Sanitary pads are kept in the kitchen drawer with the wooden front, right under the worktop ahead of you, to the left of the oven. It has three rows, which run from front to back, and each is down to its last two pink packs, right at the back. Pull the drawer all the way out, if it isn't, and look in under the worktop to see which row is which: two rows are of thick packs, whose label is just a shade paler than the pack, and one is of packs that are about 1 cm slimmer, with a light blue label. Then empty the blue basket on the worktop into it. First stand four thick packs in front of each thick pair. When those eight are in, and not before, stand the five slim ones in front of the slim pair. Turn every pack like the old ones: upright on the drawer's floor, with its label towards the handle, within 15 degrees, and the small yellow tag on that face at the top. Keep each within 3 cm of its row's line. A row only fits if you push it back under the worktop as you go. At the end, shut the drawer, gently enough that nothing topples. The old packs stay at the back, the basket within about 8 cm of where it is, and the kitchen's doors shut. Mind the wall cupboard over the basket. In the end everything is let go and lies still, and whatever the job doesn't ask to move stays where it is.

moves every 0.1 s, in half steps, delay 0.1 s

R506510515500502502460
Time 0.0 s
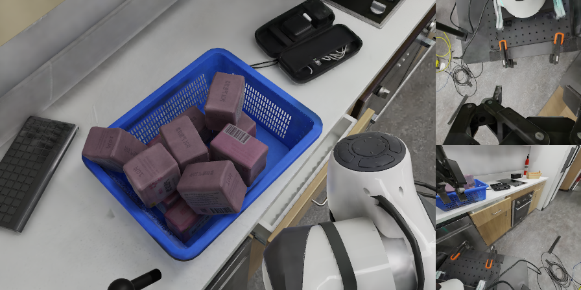C560 R550668277519595475404523512082e544568180

R512520530499504504460
R520548563502518516460
R527570592504532529460
R530592617507546541464
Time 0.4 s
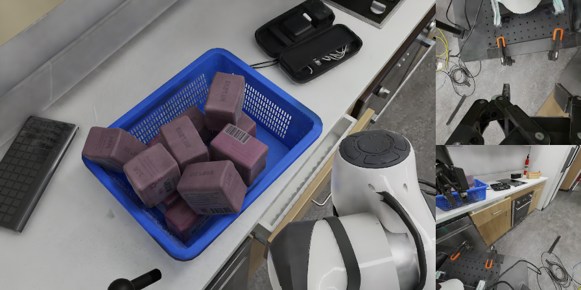C560 R551672281516596476403520516057e544567185

R528608632510552552473
R529614641513546554482
R532618645517538555491
R536614644522528551500
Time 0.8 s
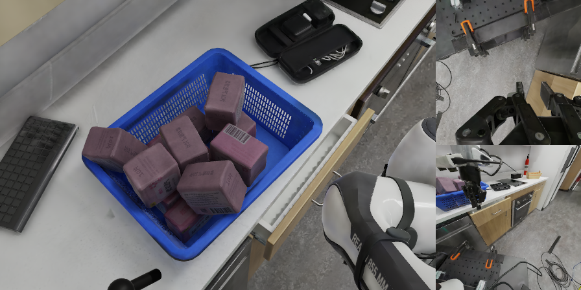C560 R554686297486597483408493539026e548562206

R539612642526522548500
R543608638531518542500
R547606635533516538500
R552604632538520535500
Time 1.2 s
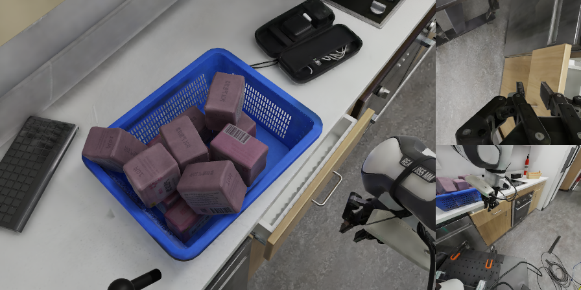C560 R557701316459591500420464547025e555564231

R558604630540524533500
R559600622543528528500
R560596616543530524500
R546586603538526517500
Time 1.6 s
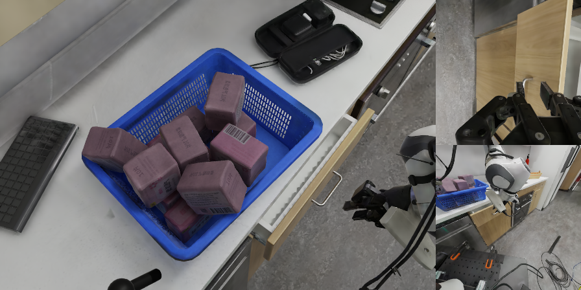C560 R564715333445580524435441548025e561573252

R533576593533524512500
R513558574523516509500
R499544558515508506500
R495524540510504503500
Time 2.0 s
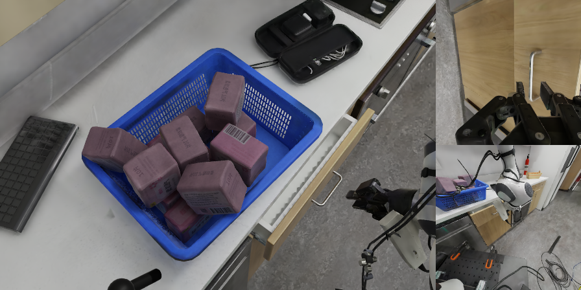C560 R569727344444572541445430546025e567582263

R496508528508502501500
R502500518506502501500
R505496511
R505496509
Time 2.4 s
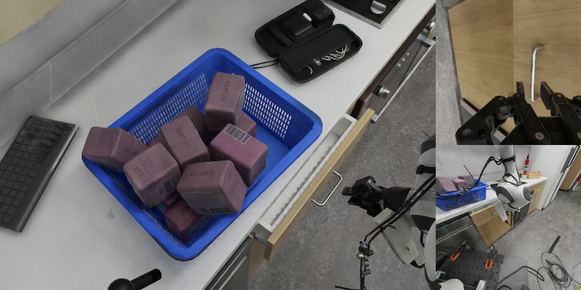C560 R567730347444570543446429545025e568585267

R505496507
R503498504
hold
hold
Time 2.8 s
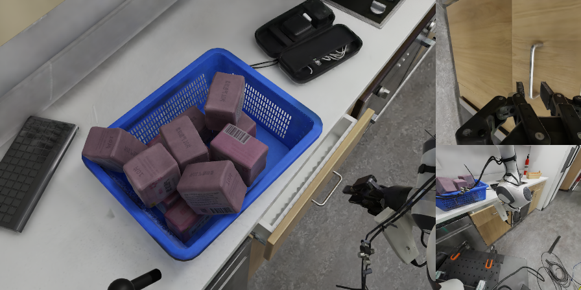C560 R568729348444570545446428544025e569585266

hold
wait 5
R494500501
R488498500
R479504505
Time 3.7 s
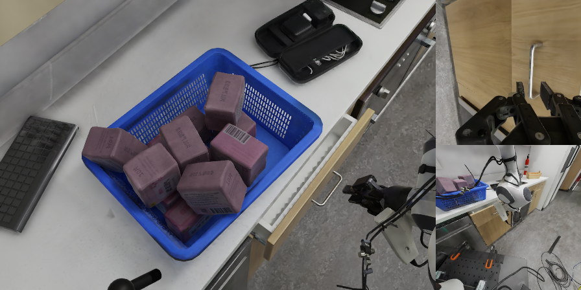C560 R568729348444569545446428544025e569585266

R475512509
R472524513
R472534517
R473538521
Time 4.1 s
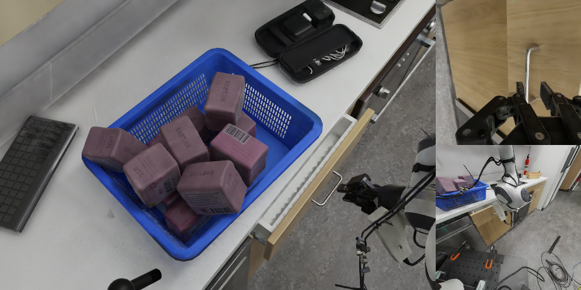C560 R565729349443568546447427543025e569586267

R475540523
R481534520
R486528516
R493518511
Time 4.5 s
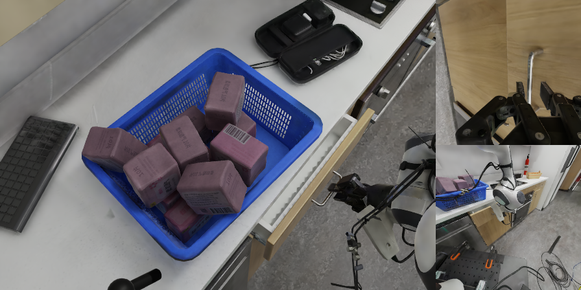C560 R560734352443568545447427543025e568589271

R497512508
R501506504
R502504502
R502502502499500496475
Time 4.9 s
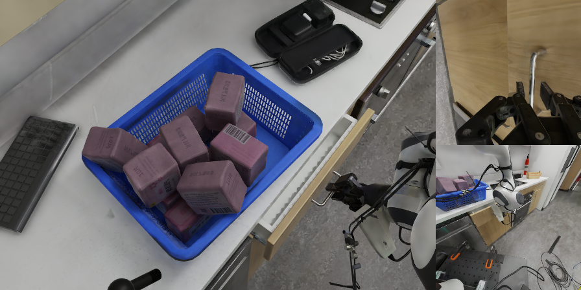C560 R559736353443568545447427543025e568591272

R502502500499500496475
R500502500498500498477
R500502500498500498487
R509500491498500498492
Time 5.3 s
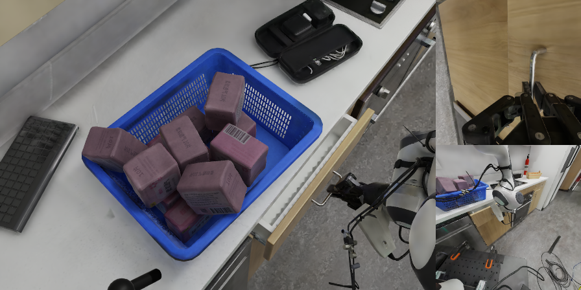C560 R560736354443569545446428543008e568590272

R516498486498500498492
R530498473498500498492
R543498463
R565498448
R583498432
R603498416
R617498406
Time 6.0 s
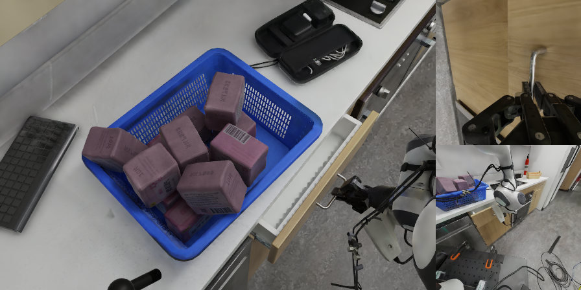C560 R563736351443569545446428543008e569590271

R623498401
R623498401
R621498402
R617496406
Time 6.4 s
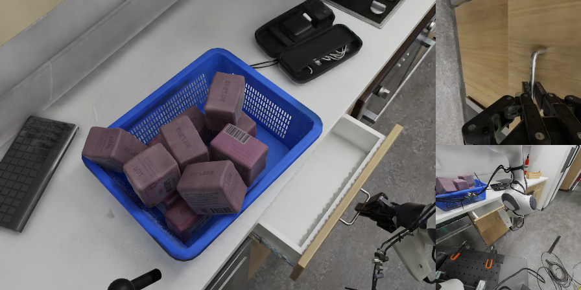C560 R577736340443569545446428543008e575588268

R612496409
R610496411
R610496413
R610496413
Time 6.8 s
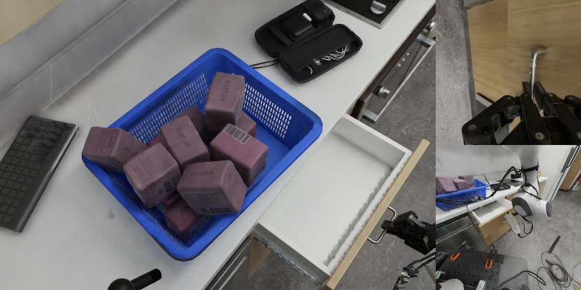C560 R591736328443569545446428543008e580588264

R603496418
R596494423
R583494434
R572494443
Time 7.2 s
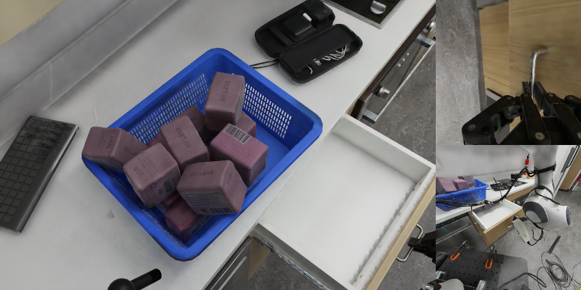C560 R603736319445571545445429544008e585588261

R560494453
R552494458
R545494465
R540494469
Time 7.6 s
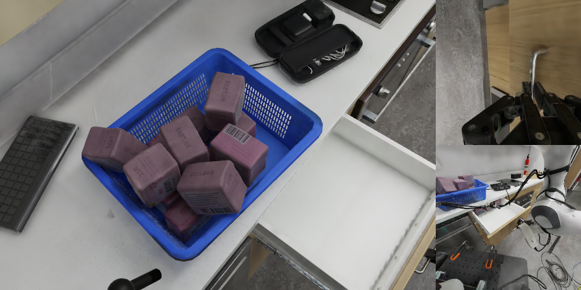C560 R611736312446571545444430544008e588589259

R536494472
R536494470
R538494469
R540494467
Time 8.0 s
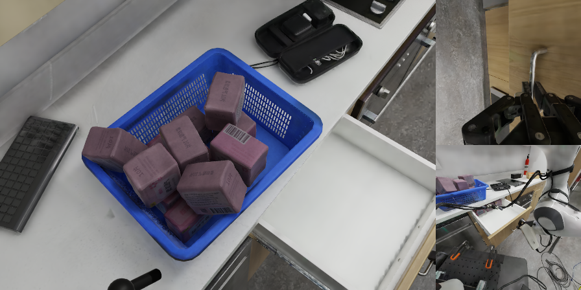C560 R612736311445570545445429544008e589589259

R540494467
R540494467
R540494467
R540494467
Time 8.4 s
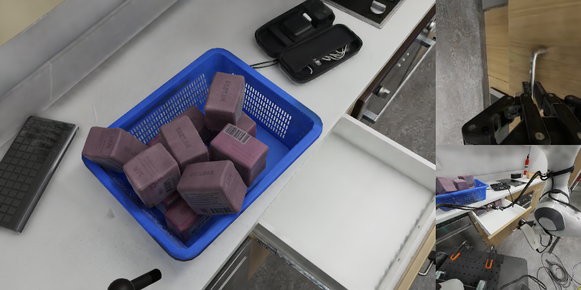C560 R612736311444570545445428543008e590589259

R540494467
R540494467
R540494467
R540494467
R525496479500500502514
R509498493500500502513
R504498497500500502514
R494498499500500502506
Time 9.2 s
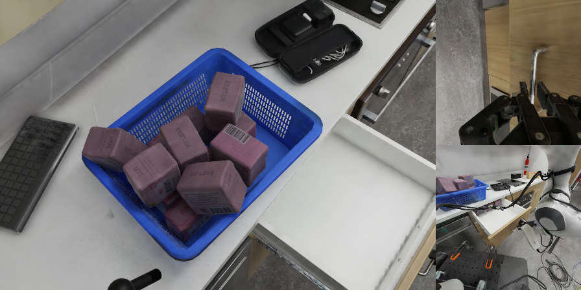C560 R613736311444570545445428543019e590590259

R501484490
R512468481
R511438475494492501500
R506410470490484499500
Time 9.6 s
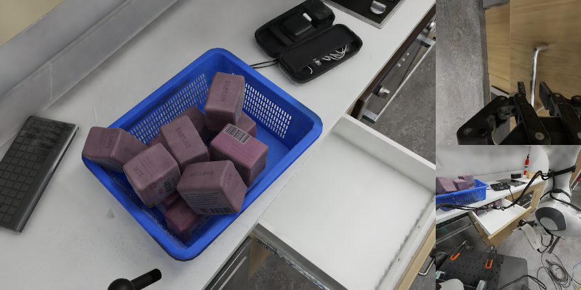C560 R614736311445570545444429543022e589589259

R480382479486474498540
R453366492484466496540
R415354503481458492540
R388350506477450487540
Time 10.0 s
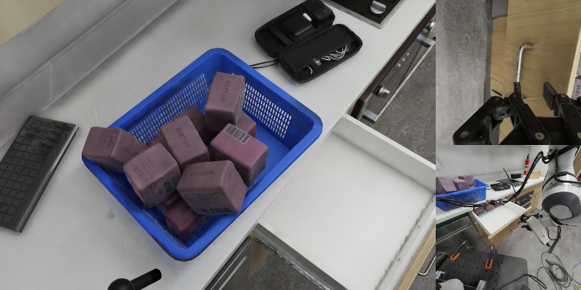C560 R615724311443575533435434538037e584582254

R366352507478448483540
R356354506480446479532
R350364503487448478524
R349372501491450477515
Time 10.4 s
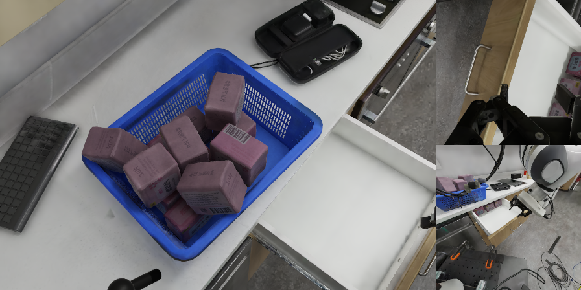C560 R599704318446584511419445522071e570572247

R349382501497454475507
R351390499501454474500
R355398502505456474500
R359402502509458473500
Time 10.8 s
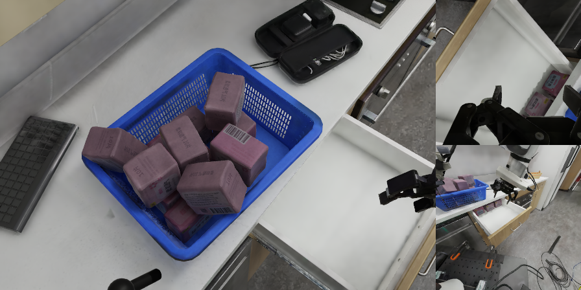C560 R575687325456590499410456498082e559565235

R362406507513460473500
R368410510517462474500
R370412510519464476500
R373412512521464476500
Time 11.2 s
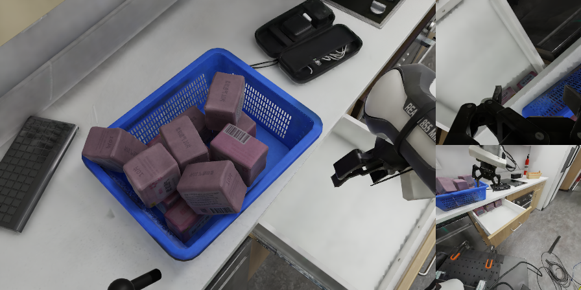C560 R551673332466594498409467473082e552562225

R377410515523466479500
R379406519525466481500
R381402519526466483500
R383400519526466485500
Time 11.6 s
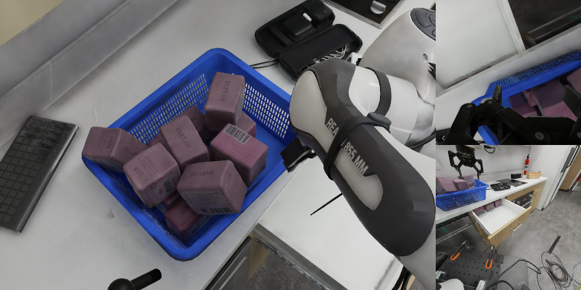C560 R528659336473596505415479451082e548562218

R385398520526466487500
R387396520526466489500
R392400523525468493500
R398406523523468495500
